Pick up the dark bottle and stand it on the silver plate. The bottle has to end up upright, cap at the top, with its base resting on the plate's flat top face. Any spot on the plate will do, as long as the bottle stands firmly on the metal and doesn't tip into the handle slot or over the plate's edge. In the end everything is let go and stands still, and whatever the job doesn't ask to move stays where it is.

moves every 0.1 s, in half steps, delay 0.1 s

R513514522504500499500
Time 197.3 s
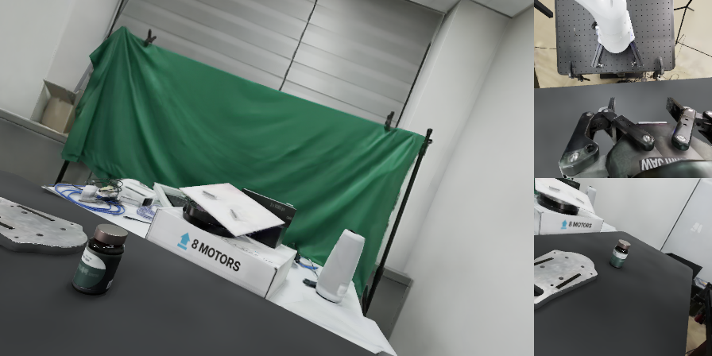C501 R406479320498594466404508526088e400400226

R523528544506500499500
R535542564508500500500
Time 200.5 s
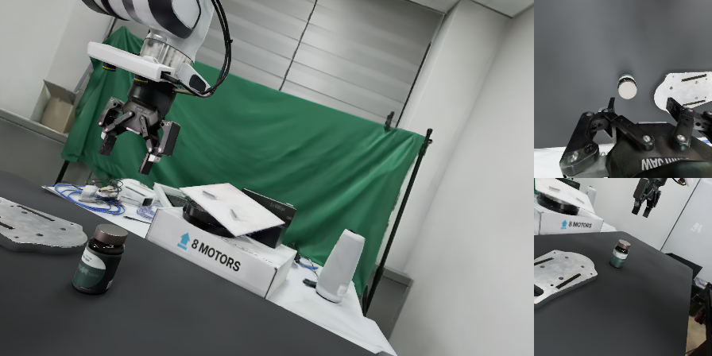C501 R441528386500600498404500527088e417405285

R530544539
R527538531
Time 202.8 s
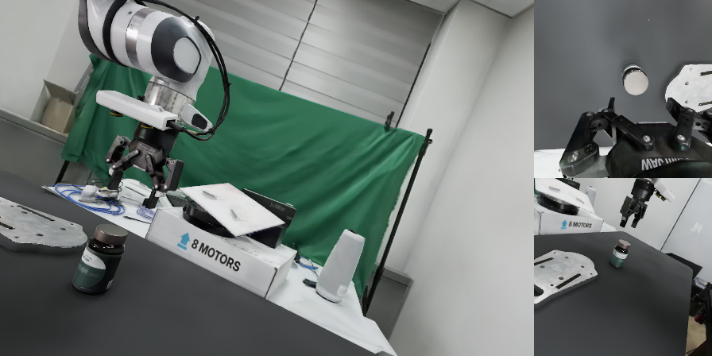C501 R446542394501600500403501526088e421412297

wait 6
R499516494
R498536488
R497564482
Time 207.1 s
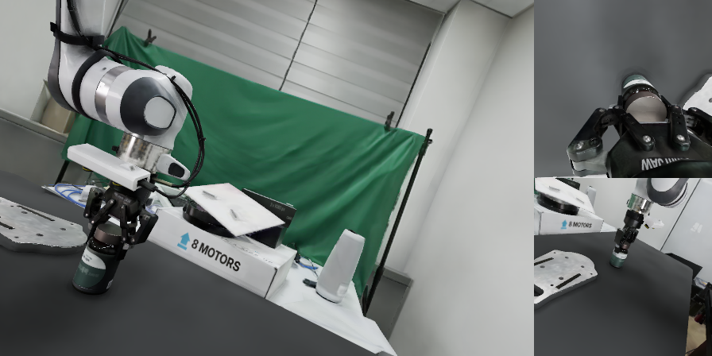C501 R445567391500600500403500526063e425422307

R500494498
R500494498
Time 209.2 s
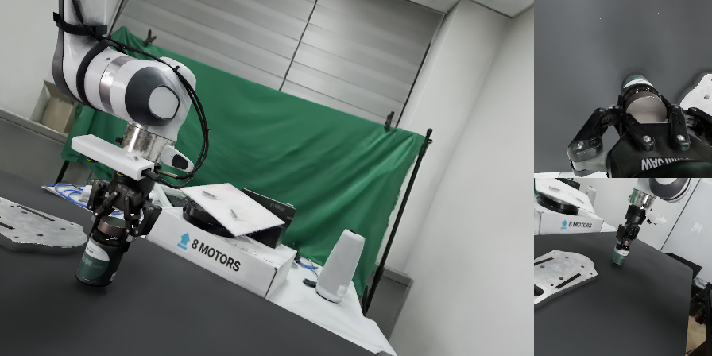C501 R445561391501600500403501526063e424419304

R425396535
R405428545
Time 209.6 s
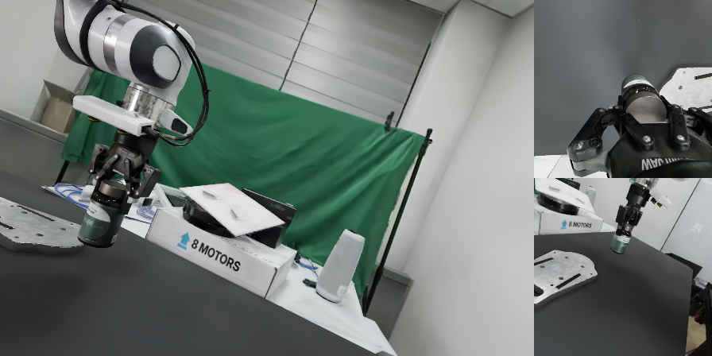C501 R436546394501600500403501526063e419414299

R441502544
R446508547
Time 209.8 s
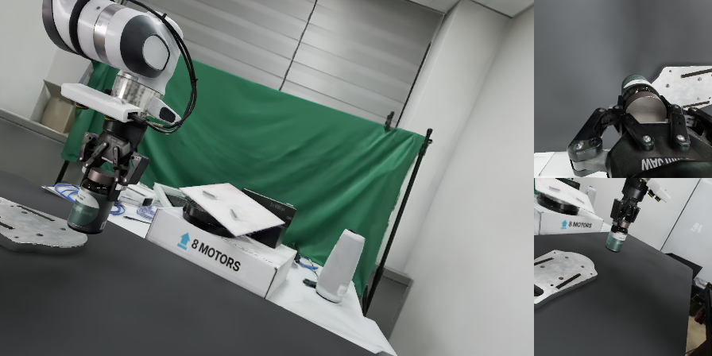C501 R428544397500600500403500526063e417413299

R443514554
R431516565
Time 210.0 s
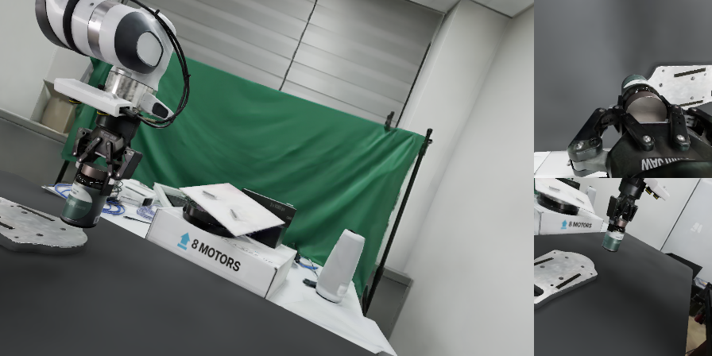C501 R424543398500600500403500526063e415413299

R444516556
R440518559
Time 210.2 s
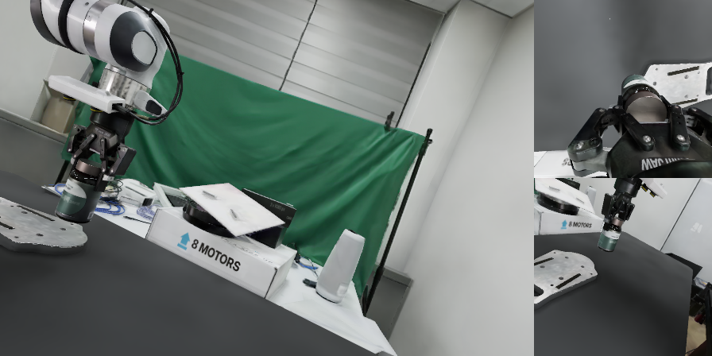C501 R419543401500600500403500526063e414414301

R439518561
R430518567
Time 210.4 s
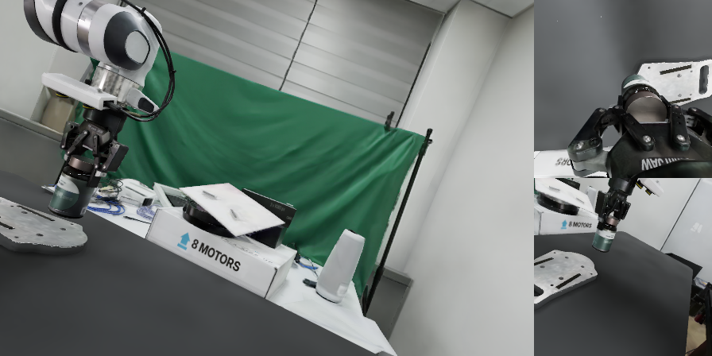C501 R414543403499600500404499526063e412416302

R446518558
R443522560
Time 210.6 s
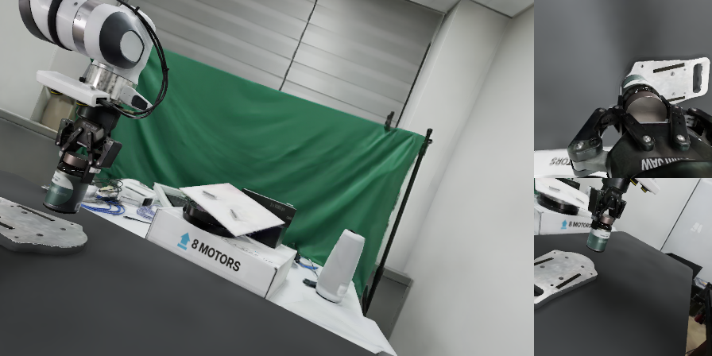C501 R409543406499600500404499526063e411417304

R445528560
R445530560
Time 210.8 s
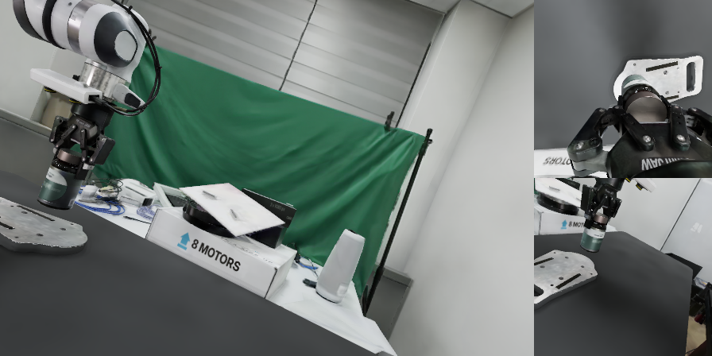C501 R404544409499600500404499526063e409419306

R454528554
R461534549
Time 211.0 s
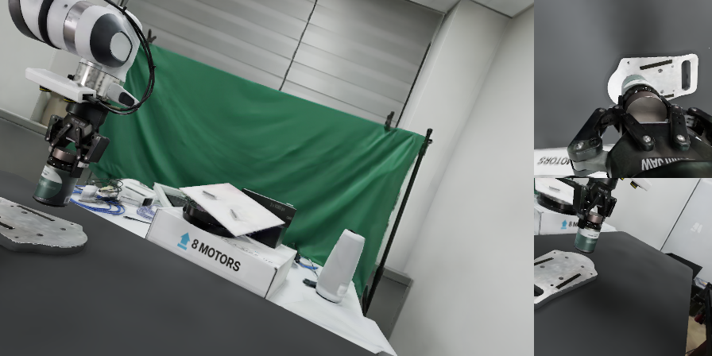C501 R400544411499600500404499526063e408420307

R470536545
R476538542
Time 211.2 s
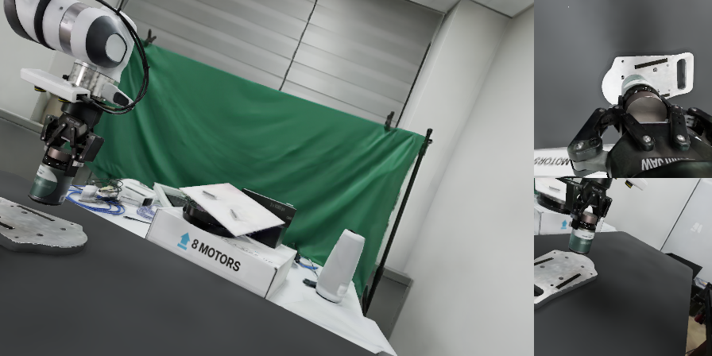C501 R396546413499600500404499526063e407422309

R479538539
R482534534
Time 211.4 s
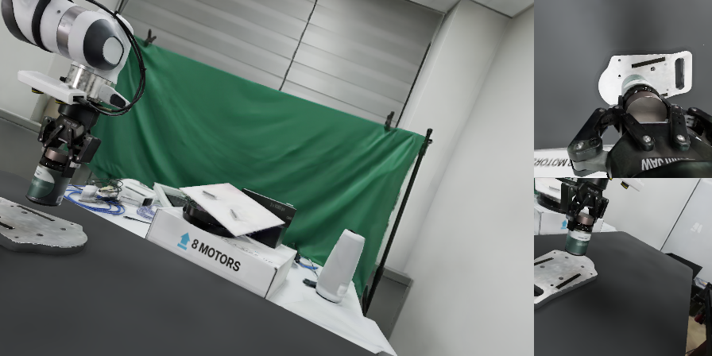C501 R395547414499600500404499526063e406424311

R488528531
R491528528
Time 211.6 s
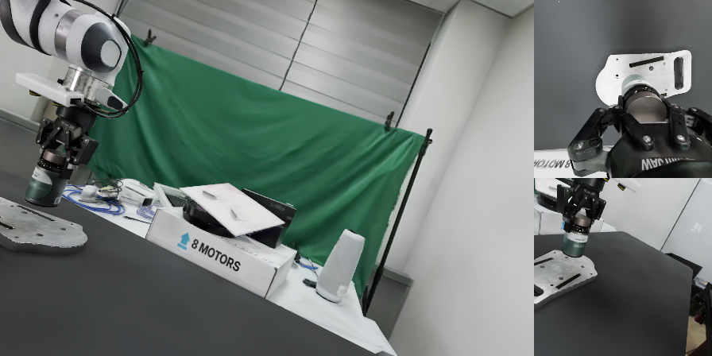C501 R393548415499600500404499526063e406425312

R495530525
R496534523
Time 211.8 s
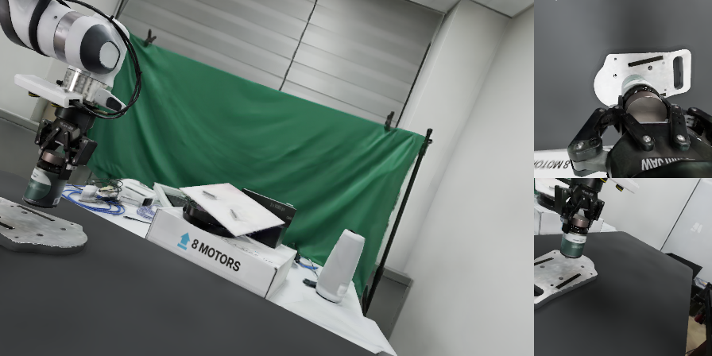C501 R393549416499600500404499526063e405426312

R496536523
R496532523
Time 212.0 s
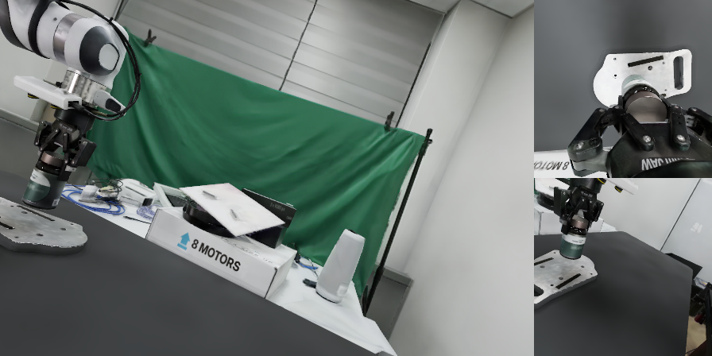C501 R392550416499600499404499526063e405427313

R496526523
R498520523
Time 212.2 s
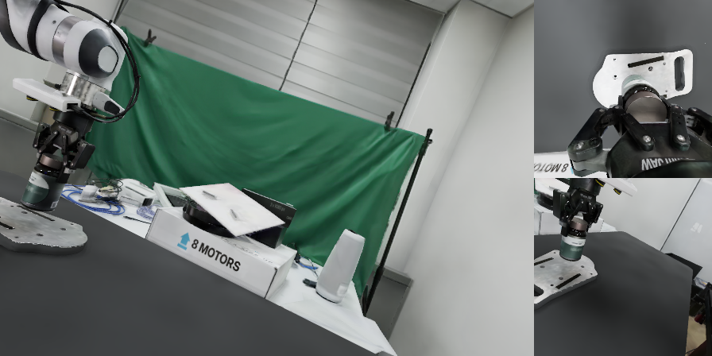C501 R392551416499600499404500526063e405427313

R498518523
R498518523
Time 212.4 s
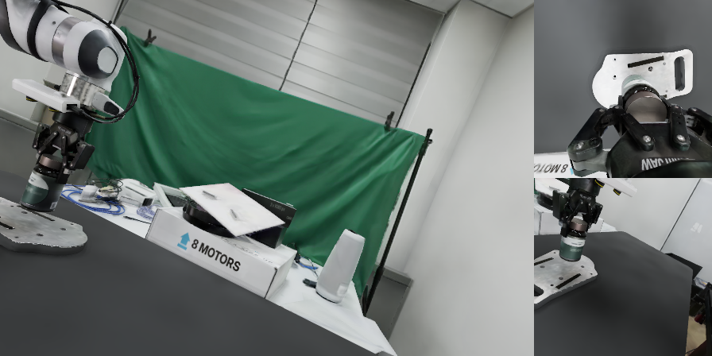C501 R392552416499600499404500526063e405427314

R498518523
R498518521
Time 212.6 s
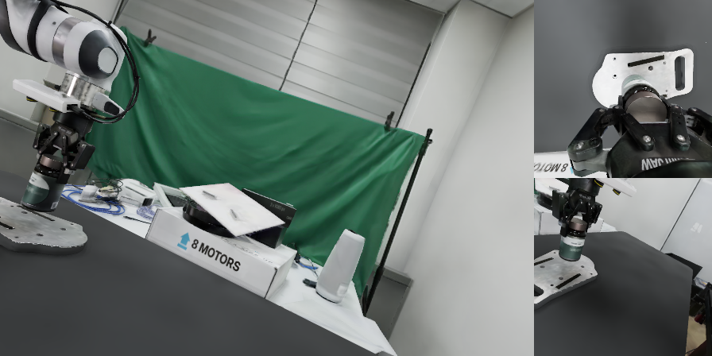C501 R392552417500600499404500526063e405428314

R499514515
R498508511
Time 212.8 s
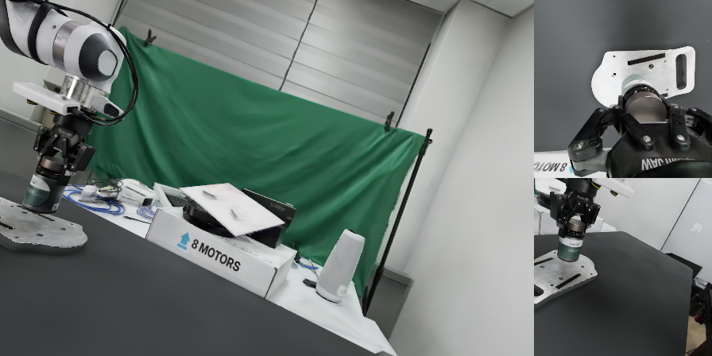C501 R392553418500600499403501526063e405429315

R499502506
hold
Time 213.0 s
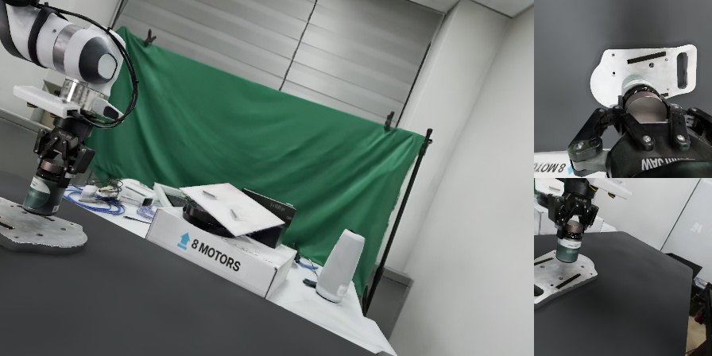C501 R392554419500600500403501526063e405430316

R500496498
R501496496
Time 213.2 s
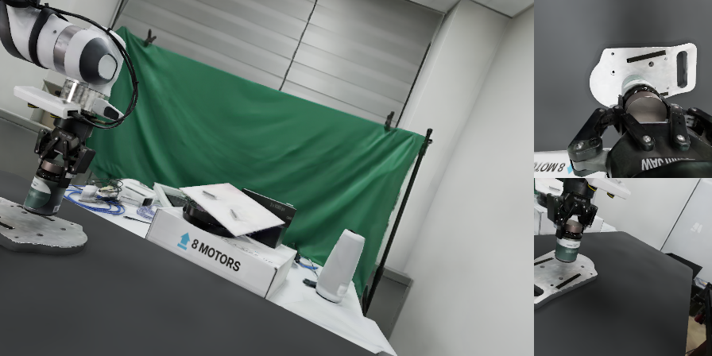C501 R392554419500600500403500526063e405431316

R501496496
R501496496
R501496496
R501498496
R501498496
R501498496
R501498496
R501498496
R501498496
R501498496
R501498496
R501498496
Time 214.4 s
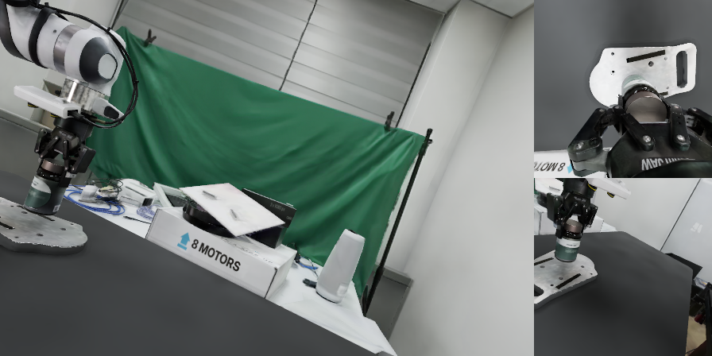C501 R392554419500600500403500526063e405431316

hold
hold
